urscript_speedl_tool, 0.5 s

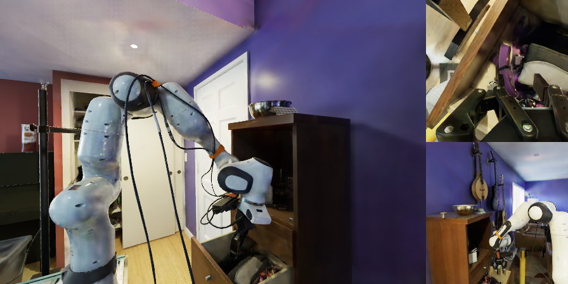R 80 400 608, -25 96 14, 48 0 88, 44. Camera 511, 0 0 100, 100 1 0

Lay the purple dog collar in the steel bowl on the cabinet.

speedl(in_tool([-0.034, -0.019, 0.177, 0.00, 0.00, -0.30]), a=5)
rq_move(129)
